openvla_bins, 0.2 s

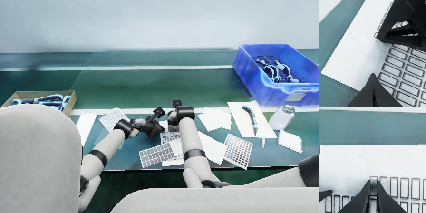R 84 101 793, -3 29 96, 100 -5 4, 8. L 16 118 790, 72 25 65, 44 56 -70, 0. Base. Camera 653, -1 -72 -70

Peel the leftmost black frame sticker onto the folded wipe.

127 132 131 128 128 128 8 129 129 129 130 131 130 0 128 128 128
